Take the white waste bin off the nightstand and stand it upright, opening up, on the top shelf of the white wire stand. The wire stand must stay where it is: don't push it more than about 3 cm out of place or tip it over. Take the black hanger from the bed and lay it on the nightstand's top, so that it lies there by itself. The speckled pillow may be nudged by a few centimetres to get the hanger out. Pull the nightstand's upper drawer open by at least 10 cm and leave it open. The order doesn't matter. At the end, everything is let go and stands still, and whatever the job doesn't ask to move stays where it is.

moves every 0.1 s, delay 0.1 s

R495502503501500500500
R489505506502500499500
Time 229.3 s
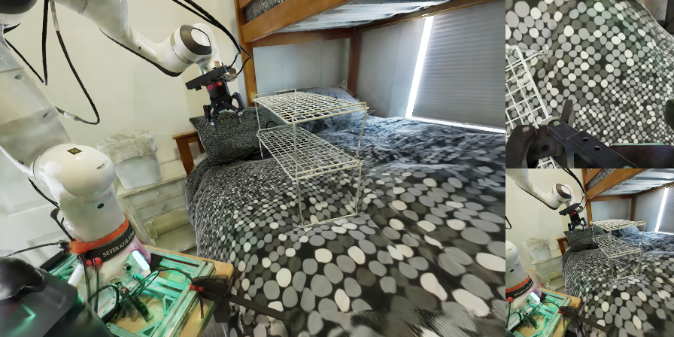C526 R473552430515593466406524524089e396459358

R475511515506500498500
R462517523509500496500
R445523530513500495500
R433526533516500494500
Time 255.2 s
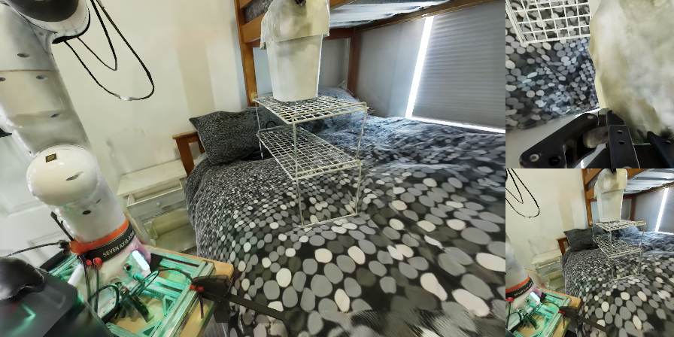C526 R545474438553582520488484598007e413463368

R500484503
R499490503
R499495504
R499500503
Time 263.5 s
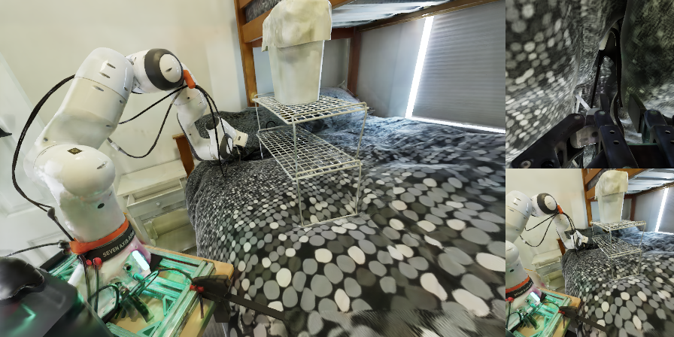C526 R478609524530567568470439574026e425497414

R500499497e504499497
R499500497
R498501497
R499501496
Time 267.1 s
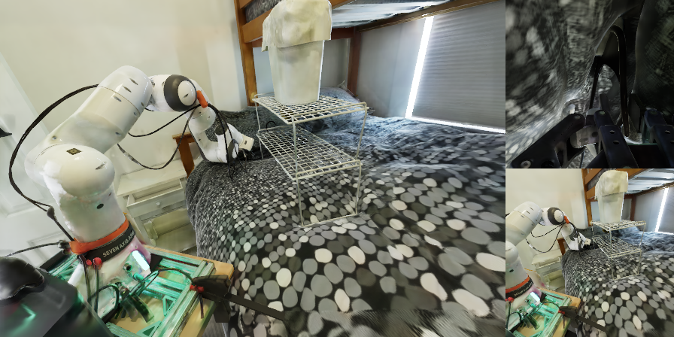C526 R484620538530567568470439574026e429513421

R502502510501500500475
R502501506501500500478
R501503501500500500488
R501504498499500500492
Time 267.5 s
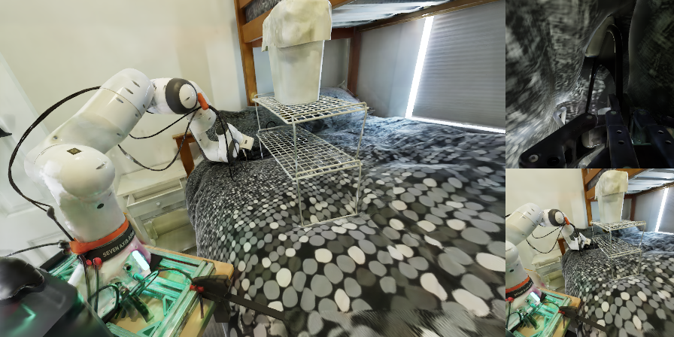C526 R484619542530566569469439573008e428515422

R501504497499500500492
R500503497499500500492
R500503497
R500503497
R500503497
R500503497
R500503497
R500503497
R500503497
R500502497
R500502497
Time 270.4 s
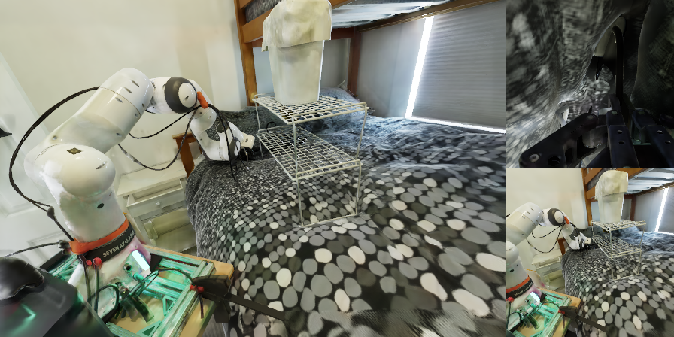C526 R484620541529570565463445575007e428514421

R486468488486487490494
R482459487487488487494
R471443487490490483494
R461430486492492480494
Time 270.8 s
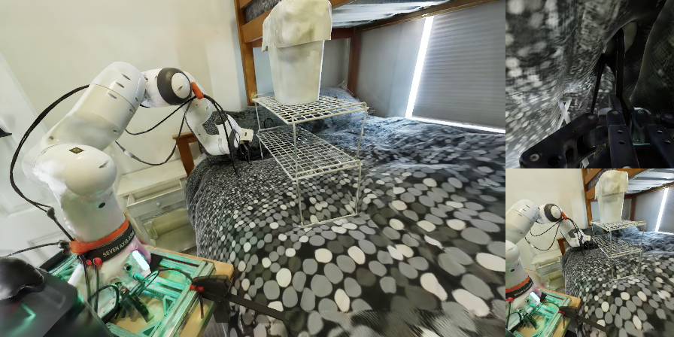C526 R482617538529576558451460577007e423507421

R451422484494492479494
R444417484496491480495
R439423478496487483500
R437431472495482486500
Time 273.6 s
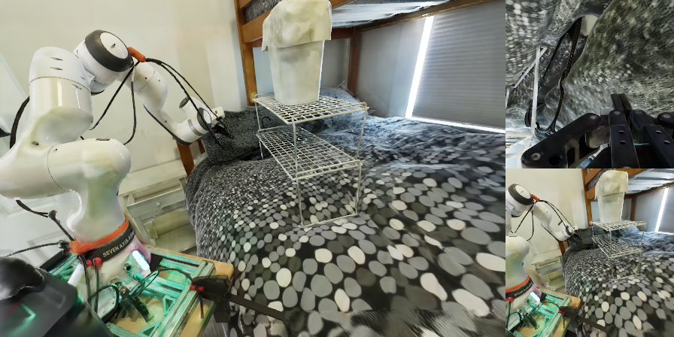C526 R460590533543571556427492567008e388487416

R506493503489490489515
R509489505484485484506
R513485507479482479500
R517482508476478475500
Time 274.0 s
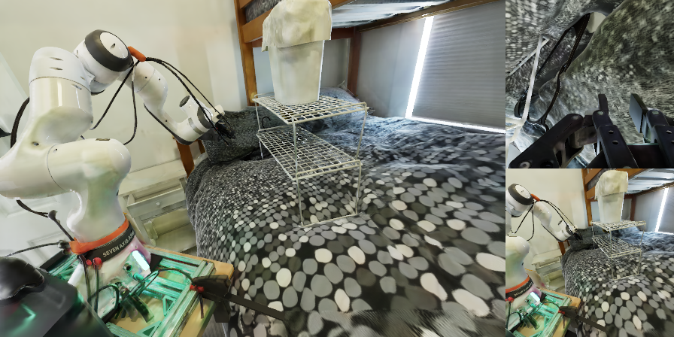C526 R460589534544572553417509556028e389487416

R518480509473476472500
R519479509472474471500
R520479509471474470500
R521479510471474470500
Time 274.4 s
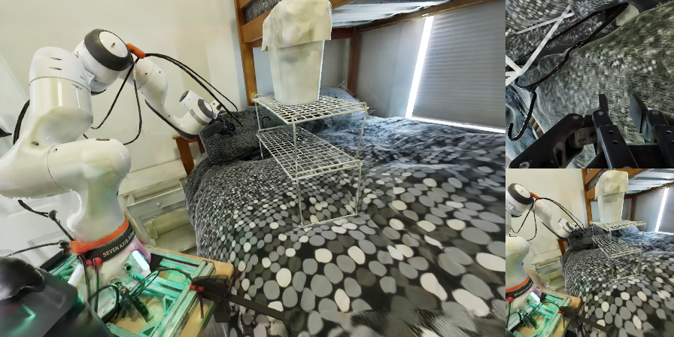C526 R463585536549572548413540530028e389487416

R522480510471474470500
R522480512470474470500
R523482513469474471500
R524483515468474472500
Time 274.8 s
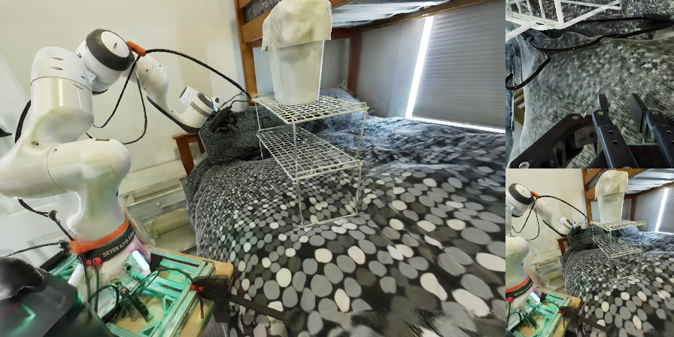C526 R468580538557570543426566490028e391487416

R525483516468475472500
R527484517467476472500
R527485519466476473500
R528487521465477473500
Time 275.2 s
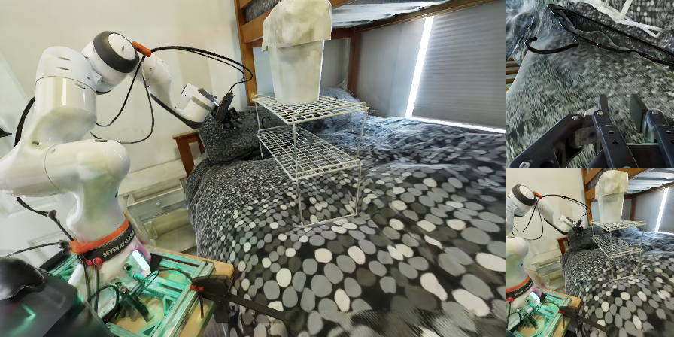C526 R473576541564567537453572450028e394489417

R529487522465478474500
R530488522464479474500
R530489523463480474500
R530489524463481474500
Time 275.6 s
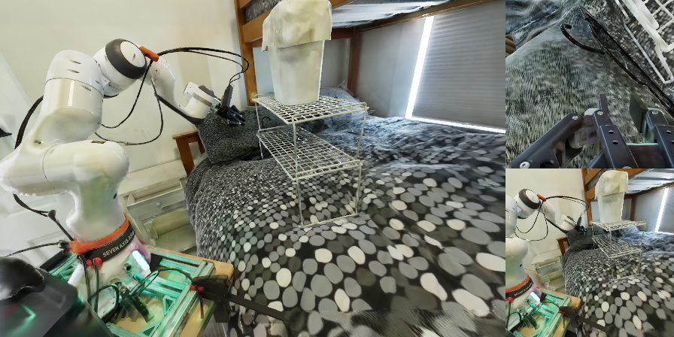C526 R479572544571564530485555418028e398493420

R530489525463481474500
R529489525465482475500
R529489524466483476500
R525489522471486479500
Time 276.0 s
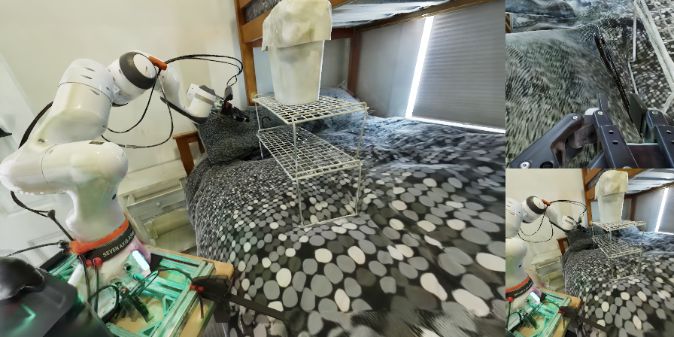C526 R486570548578557523514520403028e400501425

R522489521476488481500
R517490518483492485500
R513491515488494488500
R509492511494497491500
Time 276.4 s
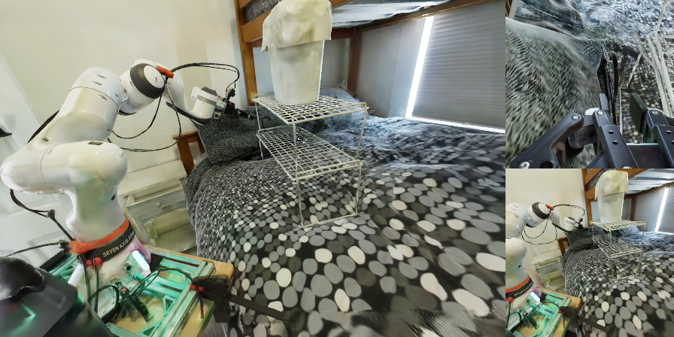C526 R492569552583551521529493404028e403508428

R506493509497499493500
R504493507499501494500
R503493506500501495500
R502494505501501495500
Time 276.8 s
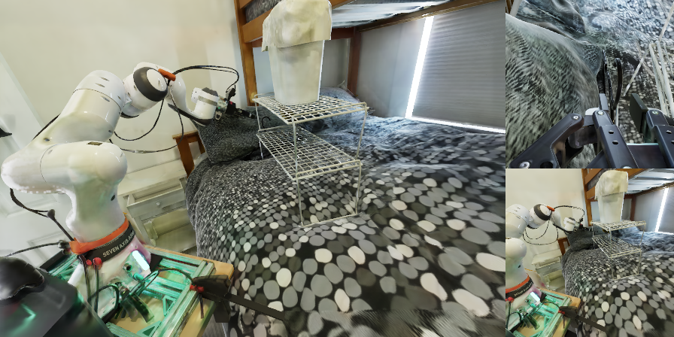C526 R493569553584550521531488406028e404511429

R502494505501501496500
R502496504501502497500
R501497503502502498500
R501499502
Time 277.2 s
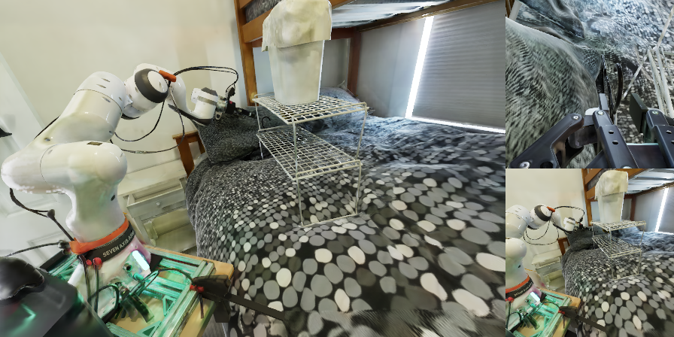C526 R493567554586547521530486406028e404512429

hold
hold
hold
hold
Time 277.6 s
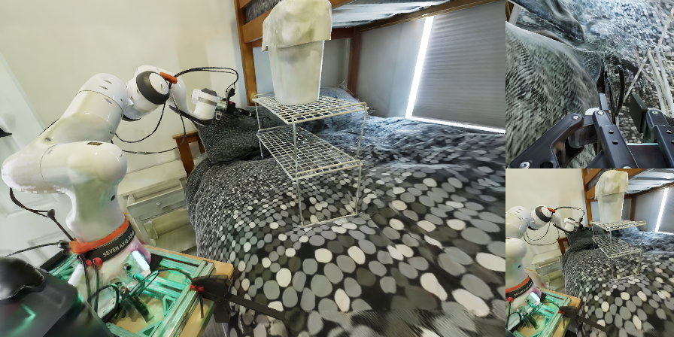C526 R493567555586546521529488405028e404514430

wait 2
R506501501499499501500
R513502502499499503500
R519503504499498505500
R523505506499497506500
R516505506499497505500
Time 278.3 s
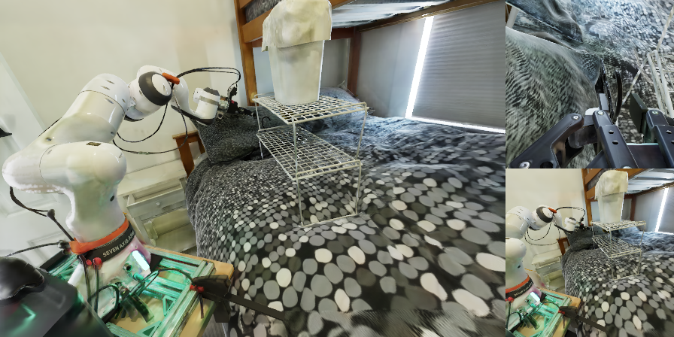C526 R497567555586547520529488405028e406515430

R508505507499497504500
R500505508499497503500
R495505509499497503500
R495505508499497502500
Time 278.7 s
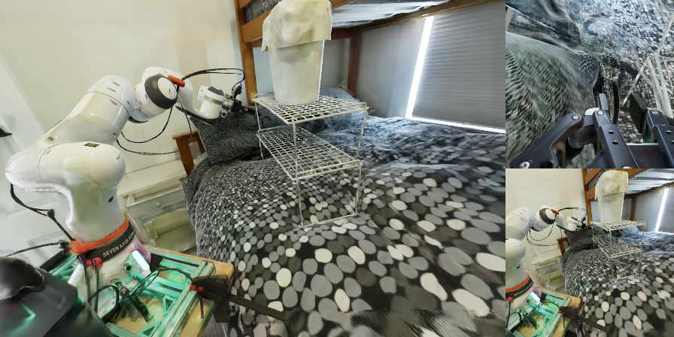C526 R501567555585549520529489405028e410517430

R496504506499497502500
R498503504
R499502503
hold
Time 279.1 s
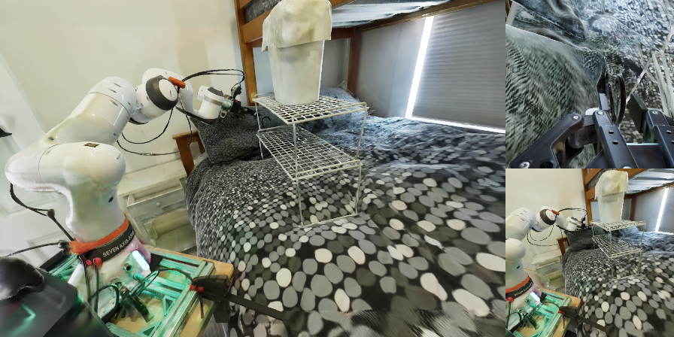C526 R500568556584551521531488406028e410518430

hold
hold
hold
hold
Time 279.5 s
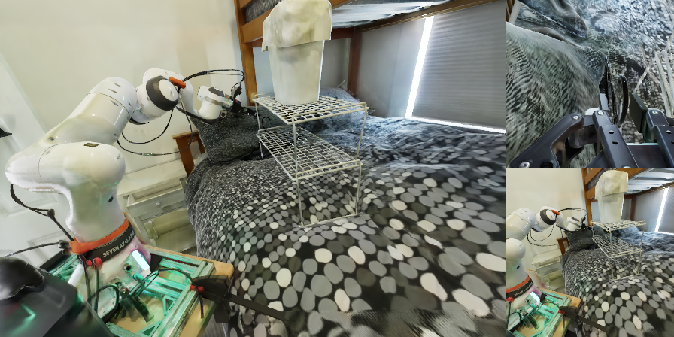C526 R500568556583551522532489406028e410518430

hold
R503504496499501500500
R506507492498501499500
R510511490
R513513489498502498500
R516512492
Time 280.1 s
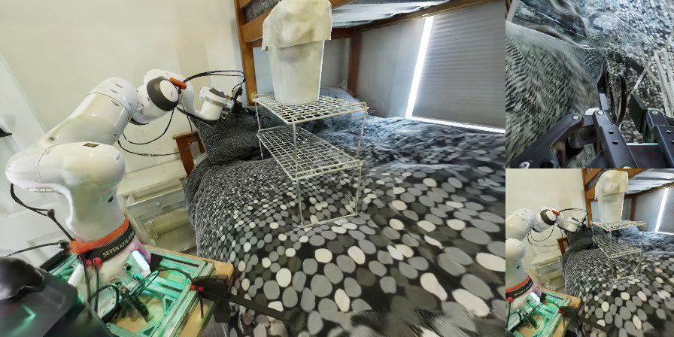C526 R502570555583551521531488406028e411519430

R518511496
R518509500
R518507504
R512505505
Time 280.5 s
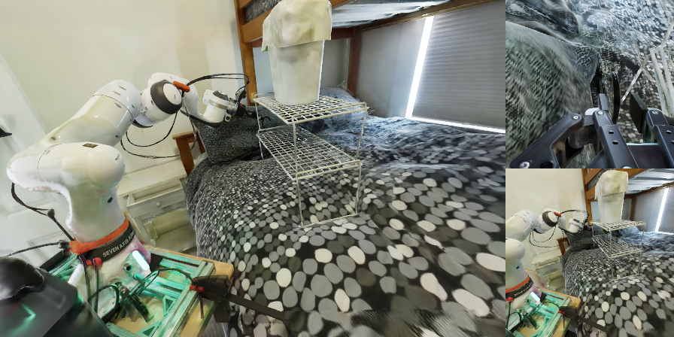C526 R506574554584551519530486406028e413522430

R507502505
R502500504
R500498502
R500497501500500500473
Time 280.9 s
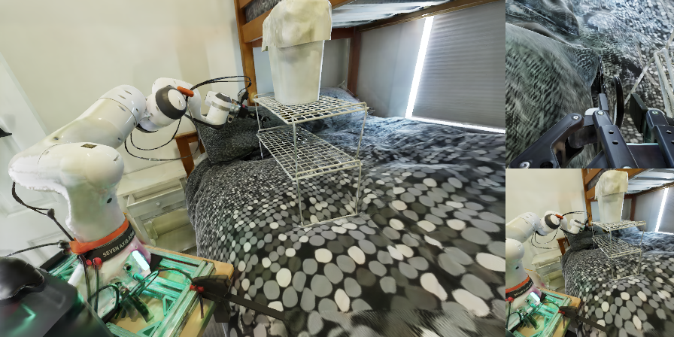C526 R509576555584550520531486406028e415527431

R500498500499500500473
R500499499499500500476
R500500499499501500486
R500501499500501500493
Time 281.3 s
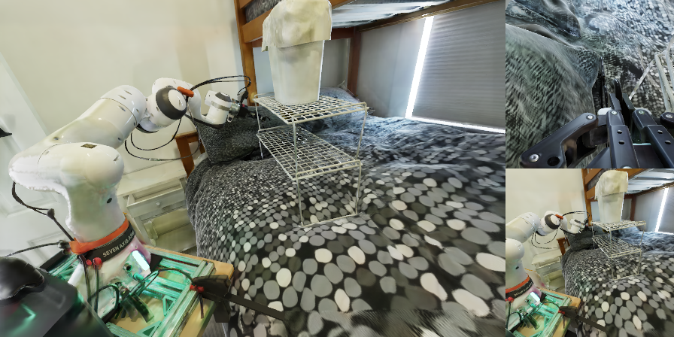C526 R509575555584550520531486406008e415527431

R500501498500501500493
R500501498500501500493
hold
hold
hold
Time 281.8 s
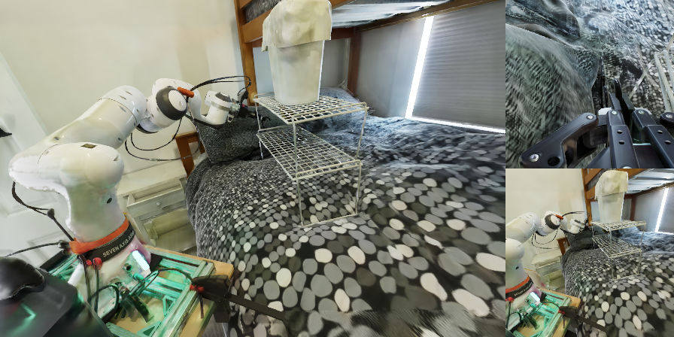C526 R509575555584550520531486406007e415527431

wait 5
R496494499
R492487499499500500493
R486477497
R481467496497500499493
R477461493496500499493
R475458491495500499493
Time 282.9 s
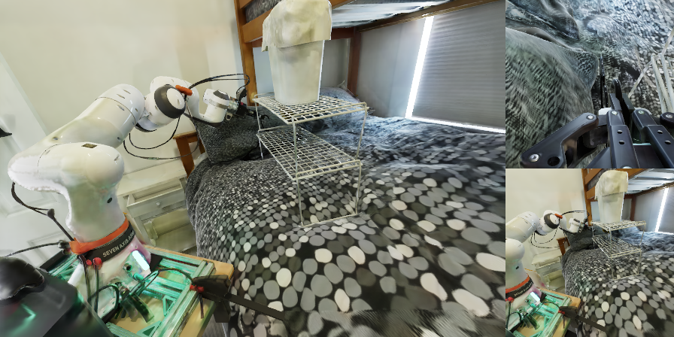C526 R507571555585550519530486406007e413525431

R473456489496500499494
R472456486496500500494
R467453482497499500494
R463449478497499500494
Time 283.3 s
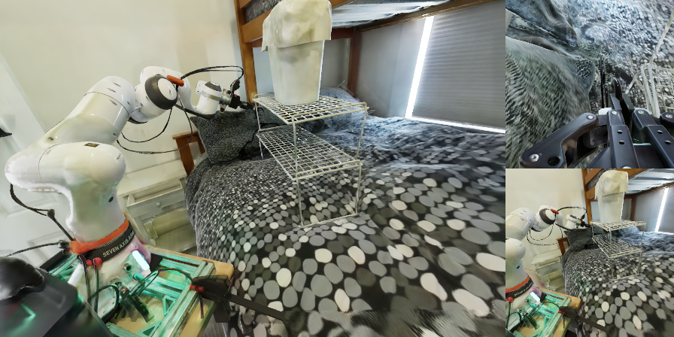C526 R499559555585549518529484406007e409516429

R458447473
R456447468498500501494
R453452462499500502494
R452457458500500502494
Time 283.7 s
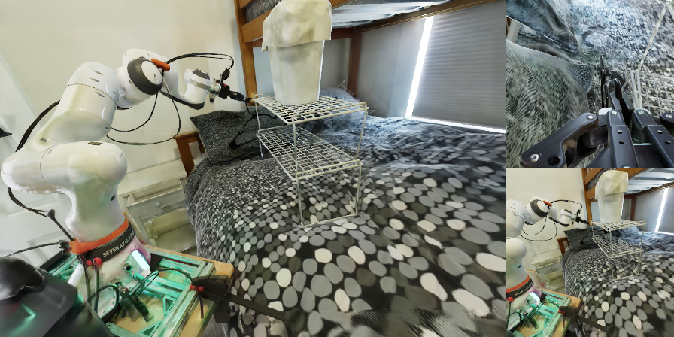C526 R487543552585549519530484406007e401502425

R442463447502499503494
R433468438503499504494
R424474429504498505494
R419478422505498506494
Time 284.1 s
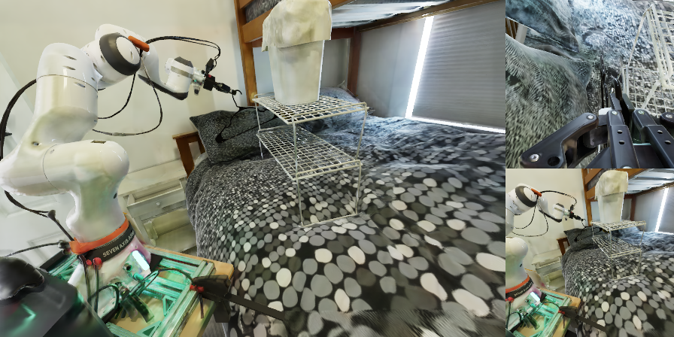C526 R470530544584550521531487406007e393485413

R417482418506497507494
R417485417506496507494
R415489420507496508494
R414491423508495508494
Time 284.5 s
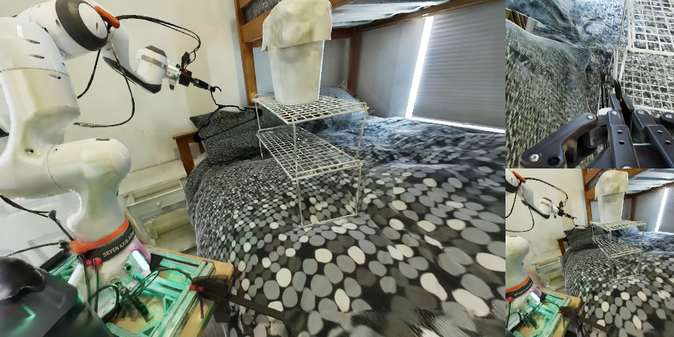C526 R445522527581552525532495406007e388469393

R413495429509495508494
R413497433510495507494
R413501439511495507494
R413504444512495507494
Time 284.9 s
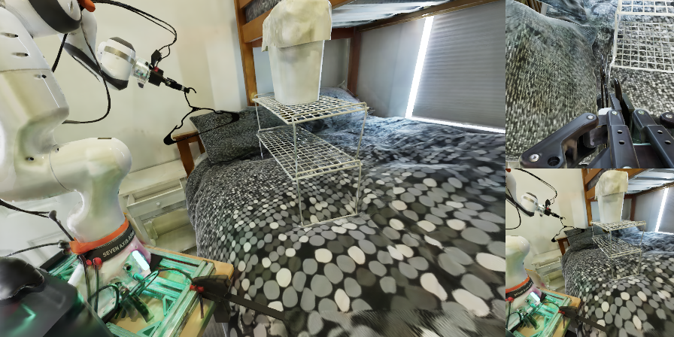C526 R417519511576556533536507407007e389461373

R413508449513495508494
R413511453513495508494
R413512456513495509494
R413513457512496510494
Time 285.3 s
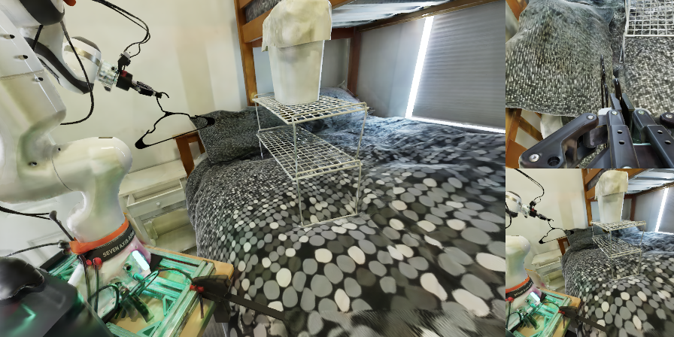C526 R388519499569556545540522411007e389459361

R413514459512496510494
R413515461513496510494
R416527469515496511494
R419538477517496513494
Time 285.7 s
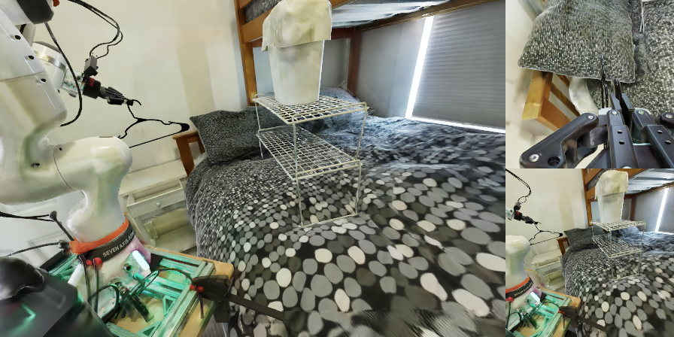C526 R358522488561556556542538417007e387459357

R435559495518495514494
R447575514520493514494
R469590531520493514494
R483598539519493514494
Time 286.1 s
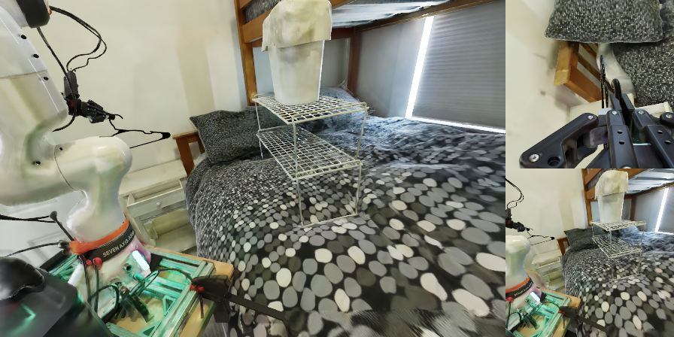C526 R336536486550551570539559429007e382459361

R494601544518493514494
R498601545517493514494
R498601545516492514494
R497601544515492515494
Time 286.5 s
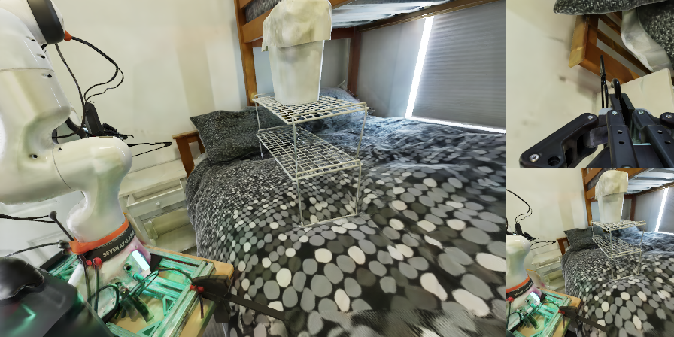C526 R334567500539538584534579449007e373466381

R495600546515492515494
R494598547515493514494
R495588544514494512494
R495580540512495510494
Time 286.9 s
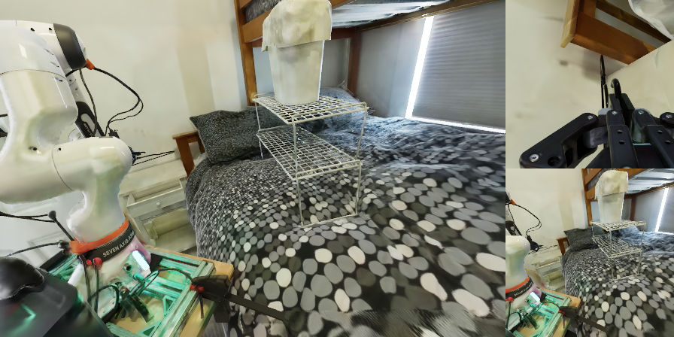C526 R333590511528530591526589463007e365476398

R496561531509496507494
R497544523506497505494
R499525515503497503494
R500511508502498501494
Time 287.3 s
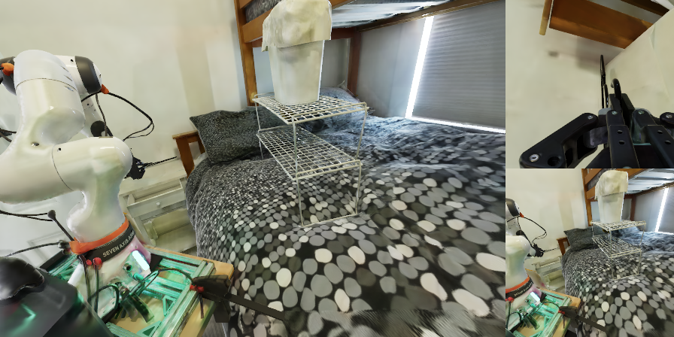C526 R331608519524523594519594472007e359491411

R502504504
R503502501
R503503499
R503504498
